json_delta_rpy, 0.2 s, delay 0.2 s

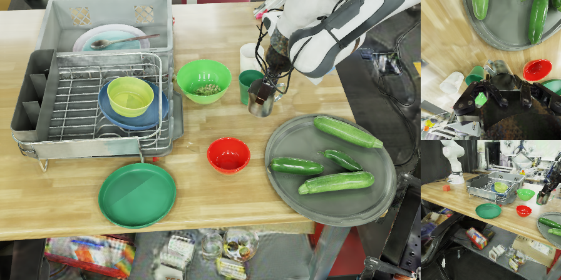R 593 -124 131, 22 4 -98, -13 99 1, 69. Camera 285 673 941, 33 -56 -76, -86 -51 0

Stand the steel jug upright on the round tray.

{"arm": {"position": {"x": -23.9, "y": 6.8, "z": -6.4}, "rotation": {"roll": -0.1, "pitch": 0.1, "yaw": 4.7}, "grip": 0.32}}
